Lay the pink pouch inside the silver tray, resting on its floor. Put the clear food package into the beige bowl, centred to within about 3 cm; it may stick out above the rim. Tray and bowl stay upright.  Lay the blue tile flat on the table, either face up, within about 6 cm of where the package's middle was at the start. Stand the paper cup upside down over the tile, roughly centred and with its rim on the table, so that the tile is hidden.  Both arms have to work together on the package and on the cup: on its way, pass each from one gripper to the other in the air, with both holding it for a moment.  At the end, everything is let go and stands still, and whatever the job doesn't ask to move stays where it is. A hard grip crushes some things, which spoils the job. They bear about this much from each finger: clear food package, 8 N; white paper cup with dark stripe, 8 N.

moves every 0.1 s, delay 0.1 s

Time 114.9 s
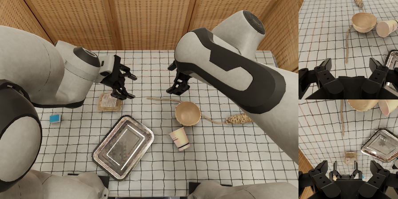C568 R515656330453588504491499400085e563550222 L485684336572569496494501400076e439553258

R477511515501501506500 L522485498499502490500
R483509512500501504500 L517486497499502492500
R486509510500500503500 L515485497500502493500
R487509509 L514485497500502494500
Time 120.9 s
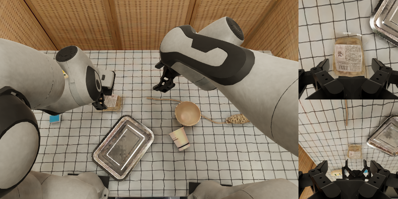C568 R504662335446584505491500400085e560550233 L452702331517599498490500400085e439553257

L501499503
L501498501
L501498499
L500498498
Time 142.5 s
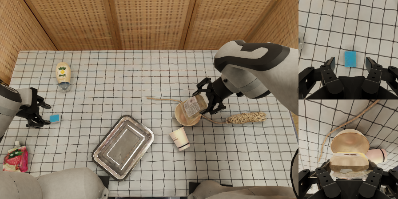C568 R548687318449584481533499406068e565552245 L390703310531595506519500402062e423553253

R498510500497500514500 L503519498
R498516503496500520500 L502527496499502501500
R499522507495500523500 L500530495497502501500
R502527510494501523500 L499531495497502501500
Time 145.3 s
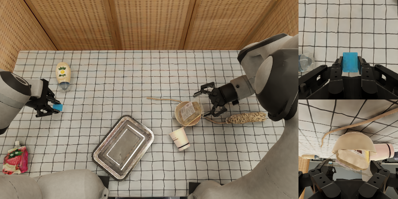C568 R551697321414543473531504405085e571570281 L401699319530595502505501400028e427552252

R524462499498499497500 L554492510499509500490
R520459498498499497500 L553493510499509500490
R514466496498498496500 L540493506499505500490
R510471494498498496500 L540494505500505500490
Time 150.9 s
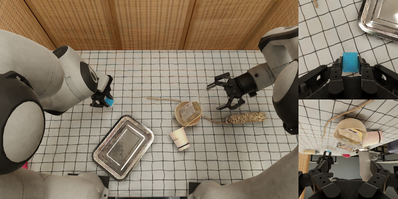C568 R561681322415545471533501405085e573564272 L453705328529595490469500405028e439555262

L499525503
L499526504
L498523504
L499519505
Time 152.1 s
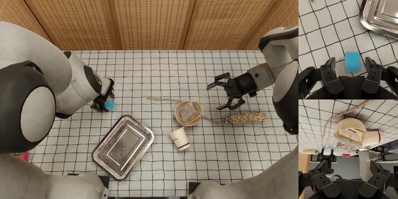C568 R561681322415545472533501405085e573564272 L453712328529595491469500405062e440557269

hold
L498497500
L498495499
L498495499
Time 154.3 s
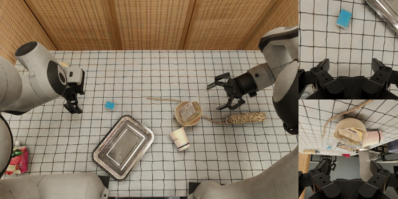C568 R561681322415545472533501405085e573564272 L425697322518598488511485402085e432552251

L468495484494483507500
L465495483493481507500
L463495481492480508500
L469496484493483507500
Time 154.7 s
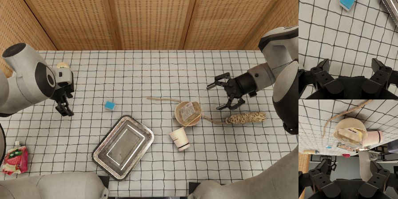C568 R561681322415545471533501405085e573564272 L414697318515598485529481406085e431551249

L465495482493482507500
L463495480493480508500
L468495483494482507500
L466495479493481508500
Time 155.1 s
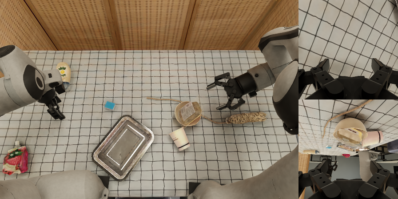C568 R561681322415545471533501405085e573564272 L404697313512598482546478414085e429551248

L465494476493480508500
L471495479493483507500
L469494476493482508500
L468494472493480509500
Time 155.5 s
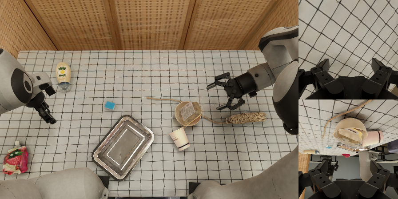C568 R561681322415545472533502405085e573564272 L394696307509597478561477424085e428551247

L473494476494483508500
L472494472493482508500
L471494468493480508500
L476495472494483508500
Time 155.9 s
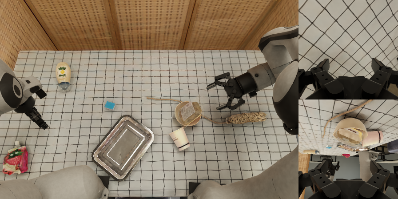C568 R561681322415545472533502405085e573564272 L386696300507596474574477437085e427551246

L476495468493482508500
L476494464493480509500
L481495468494483508500
L480495465494482508500
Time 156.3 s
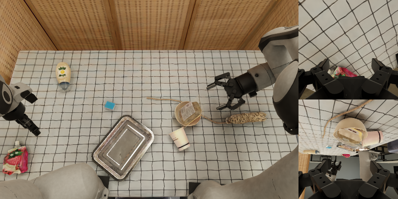C568 R561681322415545472533502405085e573564272 L378695291506595469586479453085e426551244

L481495461493480509500
L485496465494483508500
L485496462494482508500
L485496459494480509500
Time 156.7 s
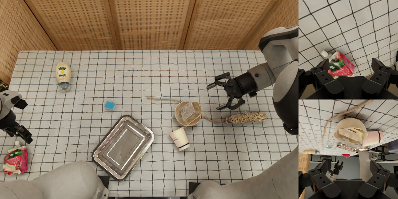C568 R561681322415545472533502405085e573564272 L372695282506593464593483469085e425551243

L488496465494483508500
L486498462494482508500
L485499461494481509500
L487499465494483508500
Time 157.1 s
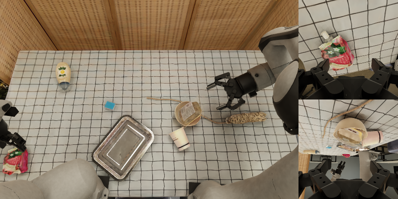C568 R561681322415545472533502405085e573564272 L367695272506591460598487486085e424551241

L488501466494484507500
L490503470495486507500
L490504473495487506500
L492505476495489506500
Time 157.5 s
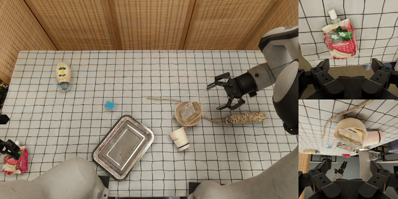C568 R561681322415545472533502405085e573564272 L363695263507590458600493502085e423551240

L493505481495492505500
L494508485495494504500
L495510488496495503500
L495512488496496503500
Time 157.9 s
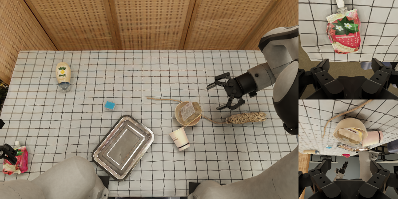C568 R561681322415545472533502405085e573564272 L361695258508590457599495509085e423551239

L494514488496497503500
L493515489497497503500
L493515490497497503500
L494513492497498503500
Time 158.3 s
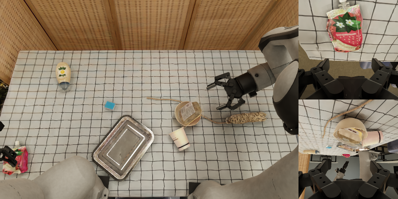C568 R561681322415545472533502405085e573564272 L361696256509589456599496511085e422552240

L494511494497498503500
L494509496498498503500
L494508496498499503500
L494507496498499503500
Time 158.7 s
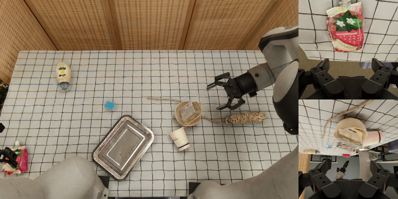C568 R561681322415545472533502405085e573564272 L361698255509589455599496512085e421552241

L494507496498499503500
L496507497498499502500
L498505498
L498503500
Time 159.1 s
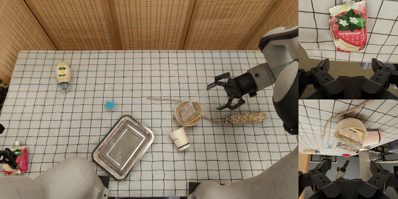C568 R561681322415545472533502405085e573564272 L360699254508589454599498513085e420552242

L498500501
L498498502
L499498503
L500498502
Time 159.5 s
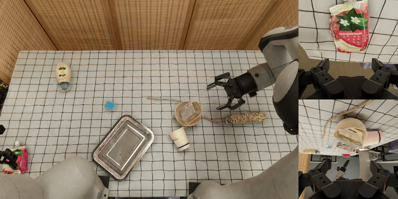C568 R561681322415545472533502405085e573564272 L359700254508588453599498513085e419552244

L501498501
L502499500
L502499500
L501499500
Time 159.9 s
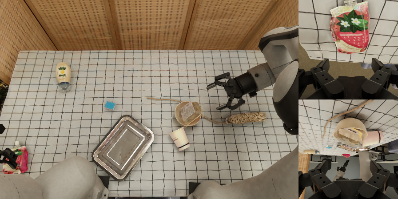C568 R561681322415545472533502405085e573564272 L359700254507588454599499513085e419552244

L501499499
L501499499
L501500499501498497500
L501501500501497494500
L501503500502495488500
L500506501503493482500
L497508501504493479500
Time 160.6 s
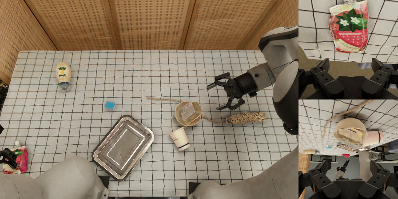C568 R561681322415545472533502405085e573564272 L360699254513588455598494517085e418553244

L494511501504493478500
L493511500503494482500
L494511500502496485500
L496514500503498488500
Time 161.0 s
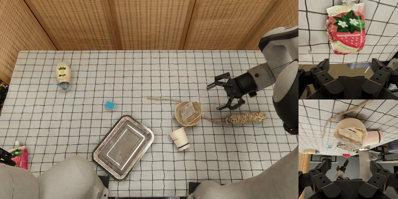C568 R561681322415545472533502405085e573564272 L359701254531586459594477524085e412555251

L499516502504499489500
L501518503504499491500
L503520503503499493500
L504520504503500496500
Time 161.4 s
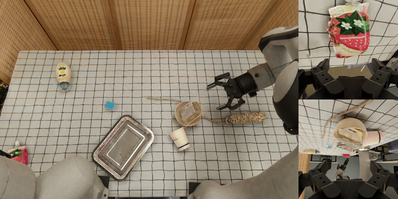C568 R561681322415545472533502405085e573564272 L359704253538583459592470525085e407558257

L505520506503500498500
L506519507503500502500
L507518508503499506500
L509516507501499511500
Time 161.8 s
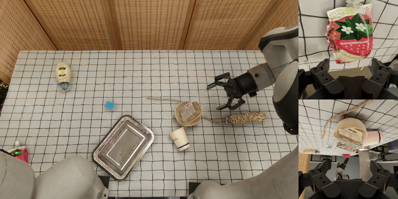C568 R561681322415545472533502405085e573564272 L359708253538583458592470525085e405560260

L510514506500499515500
L509511504498500517500
L508508504499500518500
L507504503500500515500
